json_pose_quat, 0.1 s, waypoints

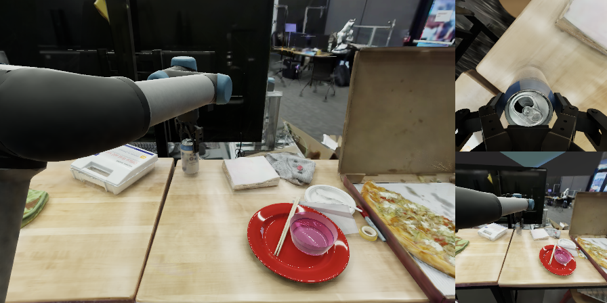R 709 140 118, 0 0 -100, -42 -91 0, 63. Camera 29 -256 525, 82 30 -48, 35 -94 2
{"arm": {"position": [0.709, 0.140, 0.118], "rotation": [0.000, -0.976, 0.217, -0.002], "gripper": 0.063}}

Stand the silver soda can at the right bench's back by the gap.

{"arm": {"position": [0.709, 0.140, 0.109], "rotation": [-0.001, -0.975, 0.220, 0.001]}}
